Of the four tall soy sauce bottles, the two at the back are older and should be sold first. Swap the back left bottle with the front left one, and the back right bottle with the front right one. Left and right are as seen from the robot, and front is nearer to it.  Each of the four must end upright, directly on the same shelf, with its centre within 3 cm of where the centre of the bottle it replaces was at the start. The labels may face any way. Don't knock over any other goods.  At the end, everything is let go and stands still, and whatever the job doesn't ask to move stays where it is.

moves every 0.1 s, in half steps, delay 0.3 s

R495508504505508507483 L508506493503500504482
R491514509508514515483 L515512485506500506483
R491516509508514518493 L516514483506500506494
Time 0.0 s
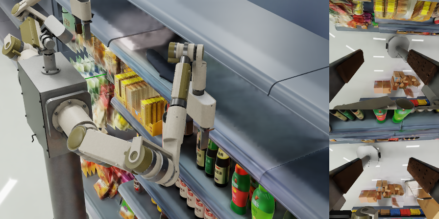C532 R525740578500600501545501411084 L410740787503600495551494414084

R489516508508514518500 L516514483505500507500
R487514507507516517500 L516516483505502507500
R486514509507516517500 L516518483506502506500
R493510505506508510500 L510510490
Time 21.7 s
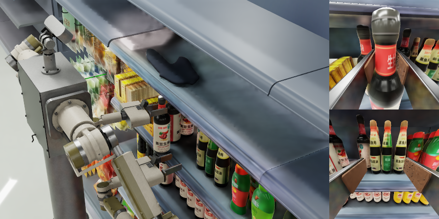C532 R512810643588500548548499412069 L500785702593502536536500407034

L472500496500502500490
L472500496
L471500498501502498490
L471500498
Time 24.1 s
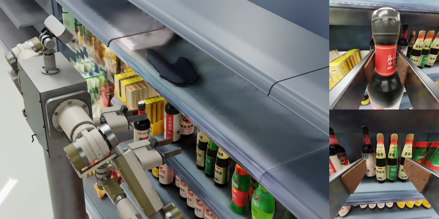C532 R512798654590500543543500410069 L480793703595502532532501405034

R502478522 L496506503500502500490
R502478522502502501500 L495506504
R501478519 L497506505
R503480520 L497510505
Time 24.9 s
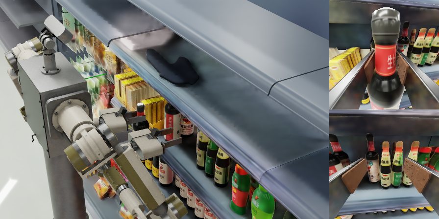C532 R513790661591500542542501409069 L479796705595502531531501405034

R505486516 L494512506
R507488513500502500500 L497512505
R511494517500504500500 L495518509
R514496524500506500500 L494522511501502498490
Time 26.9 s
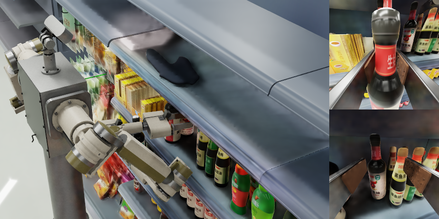C532 R527786683597500524524500403069 L473819714596502526526499404034

R515500515502506501500 L496516507
R515500515502506501500 L496518512
R513496514501506498500 L497516510
R512498511 L496514507
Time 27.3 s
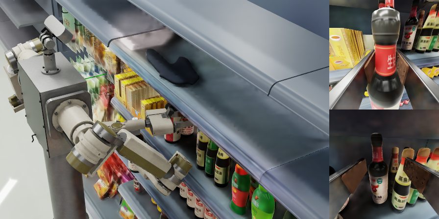C532 R530786686598500520520500402069 L472822716597502525525499403034

R512498511500504500500 L497512505501502498490
R509500509 L498510504
R507498508500504500500 L498508504
R508500507 L498504504
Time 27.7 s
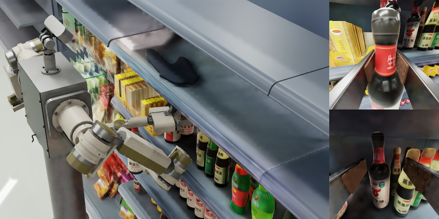C532 R532786688599500517517500401069 L471825717597502525525500403034

R508498507 L498502504
R504498502 L499504502
L499504502
L499504502
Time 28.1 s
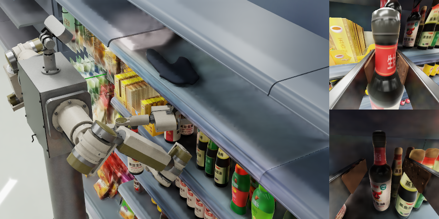C532 R534786689599500515515500401069 L471827718597501525525500403034

L499502502
L499504502
L499504502
L499504502
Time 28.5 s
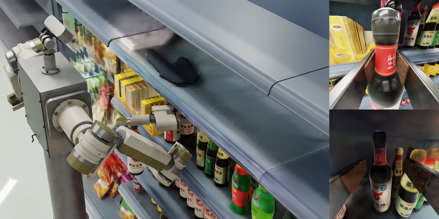C532 R534786689599500515515500401069 L471828719597501525525500403034

L499504502
L499504502
L499502502
L499502502
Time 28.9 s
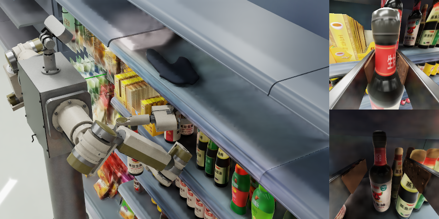C532 R534786689599500515515500401069 L471829719597501525525500403034

hold
L499502502
hold
L499502502500502500490
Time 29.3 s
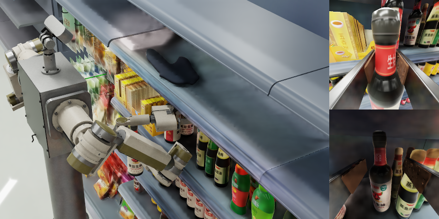C532 R534786689599500515515500401069 L471830719597501525525500403034

L499502502
L499502502
L499502502
L499502502
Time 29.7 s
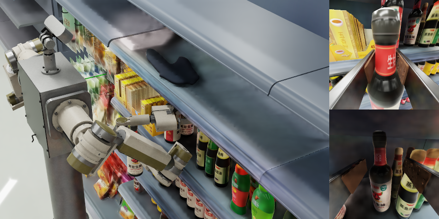C532 R534786689599500515515500401069 L470831720597502524524500403034

hold
L500502500
L499502502
hold
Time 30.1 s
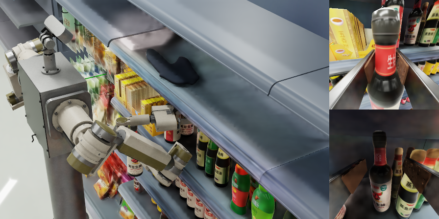C532 R534786689599500515515500401069 L470831720597502524524500403034

hold
hold
hold
R511500506500496500500
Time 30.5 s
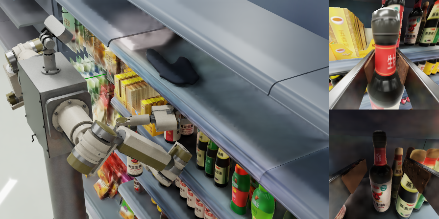C532 R534786689599500515515500401069 L470831720597502524524500403034

R521500511500490500500
R525498513500488500500
R522498510500490500500
R514500503
R514500503500498500500
R515500506500496500500
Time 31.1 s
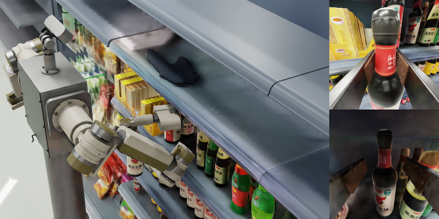C532 R538785693597500523523500403069 L470831720597501524524500403034

R516498504
R517500502500498500500
R516498504
R514500503500498500500
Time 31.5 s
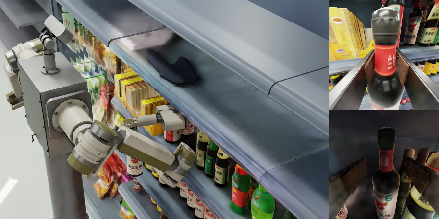C532 R541785694597500525525500403069 L470831720597501524524500403034

R510500503
R510500503500498500500
R508498502
R507500499
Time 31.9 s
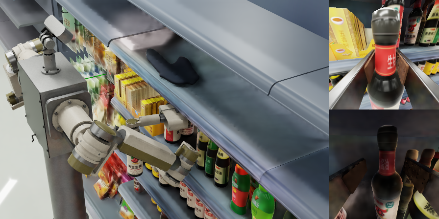C532 R543785695596500527527501404069 L470831720597501524524500403034

R506500501
R508500502
R508500502
R506500501
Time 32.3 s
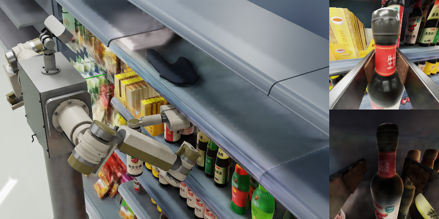C532 R544785695596500527527501404069 L470831720597501524524500403034

R504500502
R504500502
R506500501
R506498501
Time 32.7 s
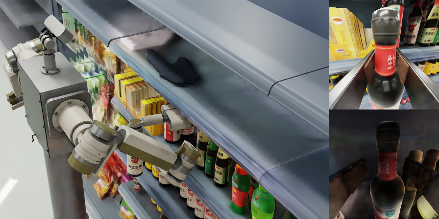C532 R546785695596500527527501404069 L470831720597501524524500403034

R504500500
R502500501
R502500501500498500460
R502500501500498500460
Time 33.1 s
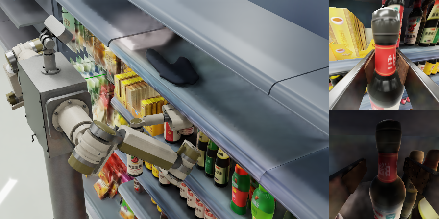C532 R547785696596500527527501404069 L470831720597501524524500403034

R501500498500500500460
R500500500500500500466
R500500500500500500468
R500500500500500500469
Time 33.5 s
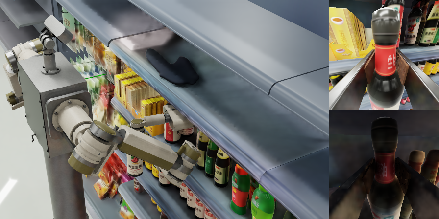C532 R547785696596500528528501404034 L470831720597501524524500403034

R500500500500500500469
R500494500
R500490500
R500494500
hold
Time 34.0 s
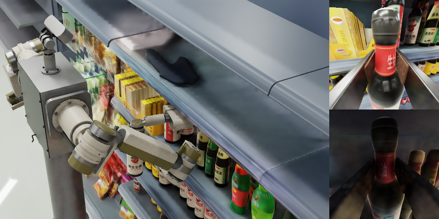C532 R547785695596500528528501404033 L470831720597501524524500403034

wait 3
R496492503
R495488504
R486492501
R475498496501498498490
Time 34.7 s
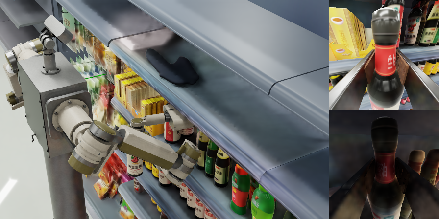C532 R548785695596501527527501404033 L470831720597501524524500403034

R470500493
R473502492500496500490
R473500492
R473500490
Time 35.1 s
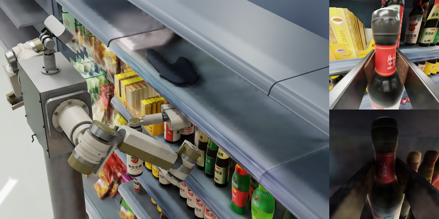C532 R544785694596501528528501404033 L470831720597501524524500403034

R473502490500498500490
R473502490
R474500488500498500490
R476500489
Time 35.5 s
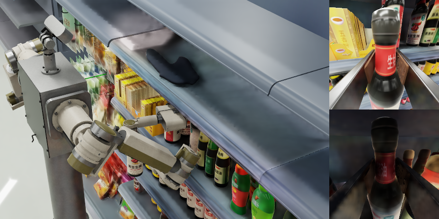C532 R537785692595501530530500405033 L470831720597501524524500403034

R476500489500496500490
R475500487
R476500485
R475500487500498500490
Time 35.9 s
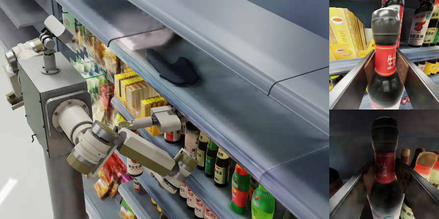C532 R533785690595501531531500405033 L470831720597501524524500403034

R474500486
R484500491
R487502491500496500490
R481500485
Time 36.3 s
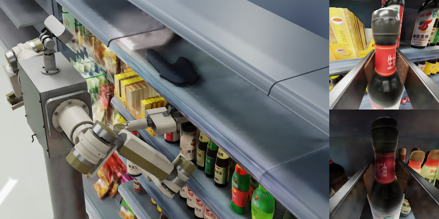C532 R528785687595501533533500405033 L470831720597501524524500403034

R477500483
R476500485500496500490
R476500485
R478502481
